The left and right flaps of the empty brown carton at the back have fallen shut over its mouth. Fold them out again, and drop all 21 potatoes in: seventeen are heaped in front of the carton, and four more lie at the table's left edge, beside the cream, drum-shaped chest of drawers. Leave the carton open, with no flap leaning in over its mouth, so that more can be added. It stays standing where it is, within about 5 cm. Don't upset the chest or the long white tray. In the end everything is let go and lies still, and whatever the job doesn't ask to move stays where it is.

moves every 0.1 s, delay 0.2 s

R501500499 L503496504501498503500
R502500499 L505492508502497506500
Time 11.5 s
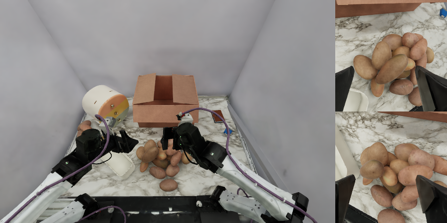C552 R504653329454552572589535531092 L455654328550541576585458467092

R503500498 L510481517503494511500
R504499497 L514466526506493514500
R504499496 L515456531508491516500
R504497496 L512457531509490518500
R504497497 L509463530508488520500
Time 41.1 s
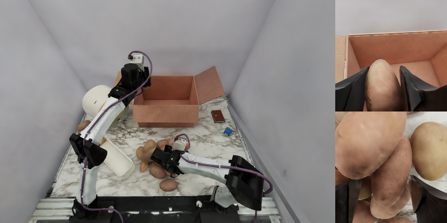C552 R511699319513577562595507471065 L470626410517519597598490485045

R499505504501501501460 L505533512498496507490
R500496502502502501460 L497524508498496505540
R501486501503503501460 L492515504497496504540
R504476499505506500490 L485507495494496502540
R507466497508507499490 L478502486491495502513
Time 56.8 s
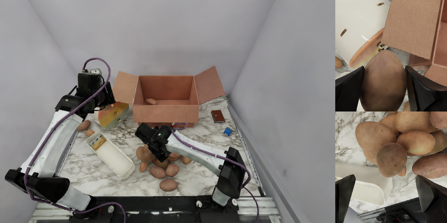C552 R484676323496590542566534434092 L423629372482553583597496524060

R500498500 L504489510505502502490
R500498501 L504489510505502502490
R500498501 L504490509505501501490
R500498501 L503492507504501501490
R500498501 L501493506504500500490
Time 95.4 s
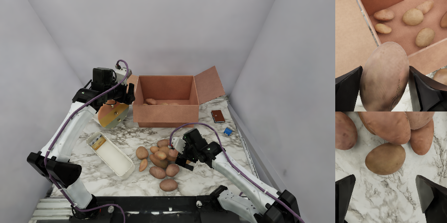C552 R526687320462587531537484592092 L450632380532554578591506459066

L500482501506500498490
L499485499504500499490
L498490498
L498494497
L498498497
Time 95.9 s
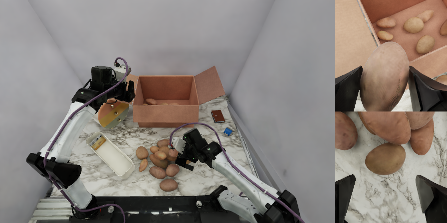C552 R526687320462587531537484592092 L450628382532549581591507460066

L499502498
L499504499
L499505500
L499505500
L500505500
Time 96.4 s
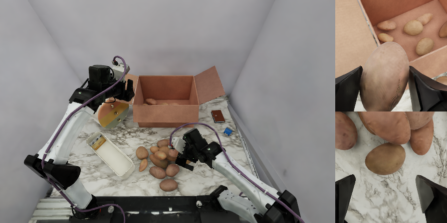C552 R526687320462587531537483592092 L450626381532547582591507460066

L500505500
L500505500
L500505500
L500505500
R499510502500499499500 L505500509501500498490
R498520504501498498500 L508496519504500495490
R496532507501497498500 L515490530507501493490
R495538511501496497500 L521488539510501492490
R493537514502496498500 L529497542508502492490
R493532516503497500500 L533506541505502492490
R493524515504498501500 L536514537503502493490
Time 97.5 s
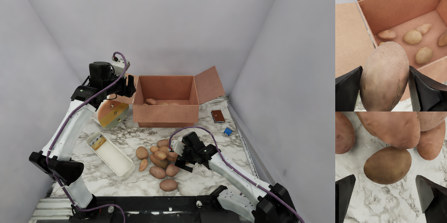C552 R526696321464589529535484592092 L452622387533541585592506461066

R494520514504499502500 L539517533502502494490
R494514512503499501500 L538521530502501495490
R496512509 L536522530502500495490
R497508507 L531524529503500496490
R499506504 L528527529503499497490
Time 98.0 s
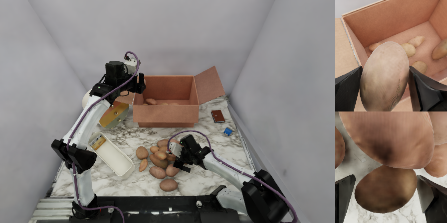C552 R525706324464588530533482593092 L464628398538538584591502458066

R500504502501499500460 L522529527503498498490
R501504501500499500460 L520529526504498498490
R501503500500499499460 L516525522504498498490
R501502499499499499460 L513523519503499498490
R501493500500499501460 L508519512500499498527
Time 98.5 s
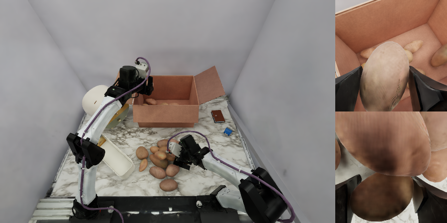C552 R524707325463587532533481592074 L472637405538538584591502458066

R501484500501499502460 L505515507498499498527
R499471503503499504490 L501510497493499497526
R496459506506498507490 L497509488488499496500
R493446508508498510490 L495510478482499495500
R491437509509498512490 L494517471478499494500
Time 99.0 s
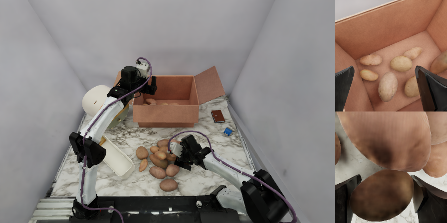C552 R526705324463588531534481592074 L474635407539533586591501459092

R491438507508497512490 L495523467475499494500
R490439508507498511490 L495526465474498494500
R490442511505499510490 L495520462475497493500
R488441514505500509490 L496516460476496492500
R489452513505500508490 L496514467480497493500
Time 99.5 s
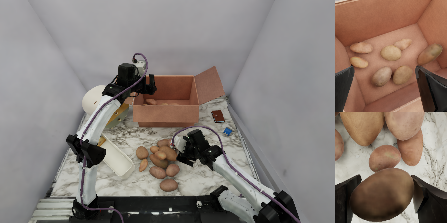C552 R525689326455581538536477590074 L473634399540543581592487462092

R488453515505501508490 L498513466481497493500
R487454518505502508490 L500516464480496492500
R487452521505503509490 L501520464479496493500
R484447527506504510490 L502522462477495492500
R484446528506505510490 L503522463477494492500
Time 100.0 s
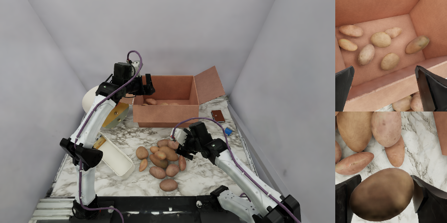C552 R523676331452577542538475589074 L472631390540550577592473470092

R485453524505504509490 L504525467479495493500
R485452525505505509490 L505527465478495493500
R487450526505507509490 L505527465478495493500
R487445530505508510490 L505525463477494492500
R490453525505507509490 L504524470480495495500
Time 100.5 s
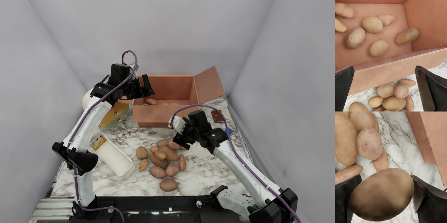C552 R520663340450572547544474586074 L472631382540556573590460482092

R492454526505509508490 L504527469480495495500
R493455526503510508490 L503531468478494495500
R491449532503512508490 L503534463476493494500
R492447536503514509490 L503537459474491493500
R495450534501515508490 L503540456472489493500
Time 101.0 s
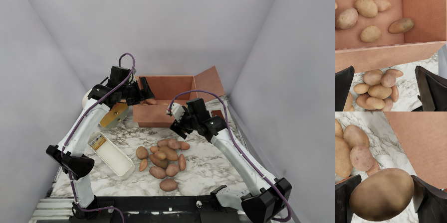C552 R516652349450569552552476582074 L473633374540562568587450495092

R498459528499515507490 L503544457471489494500
R500467522498514506490 L502546460471489495500
R501474516498512505490 L502552460470488496500
R501477514498511505490 L501556458469487496500
R501476515499511505490 L502558456468486496500
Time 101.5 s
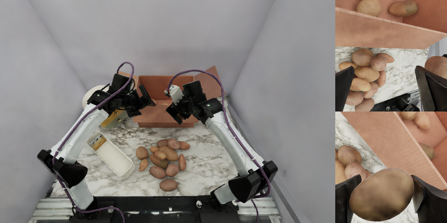C552 R514642361454568557564481574074 L474640363538571558580443517092

R501476516500511505490 L503557456468485496500
R501476516501511505490 L504555459469484496500
R501477516501511505490 L504554460469483496500
R501478516501511505490 L504551463471484497500
R500478517502511506490 L503547466473484497500
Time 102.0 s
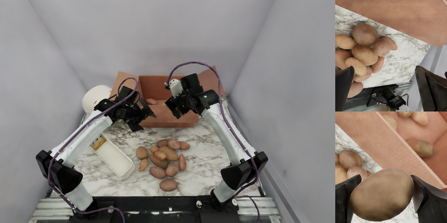C552 R514640366459571557572486569074 L475655352535583543572447545092

R500480517502510506490 L503544467474485498500
R501480516502510506490 L502543466475485498500
R501479513503508505490 L501539467476486499500
R501480508504506504490 L500537468478488500500
R501480504504504504490 L499532471480490501500
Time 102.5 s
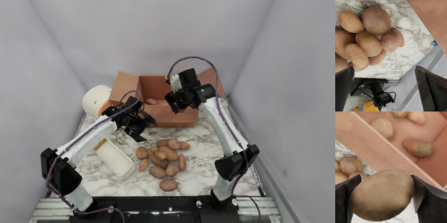C552 R514639371463573558578491562074 L477668344533590528559457568092

R500480502505504504490 L498530472482491501500
R500479503505503504490 L497529472482493502500
R500479504506503504490 L497529471483493502500
R500480504506502503490 L497528471483494503500
R500486503504502502490 L496529469482495503500
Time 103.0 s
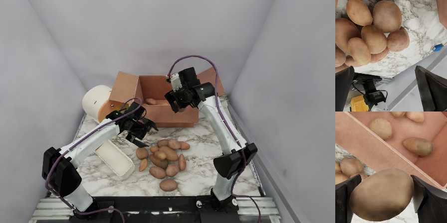C552 R514639372464573558580492560074 L478673340532592521550465579092

R500491502503501501490 L495525472484496504500
R500494501 L495525472484497504500
R499498501 L494524472484497505500
L494526470483498505500
L494527469483498505500
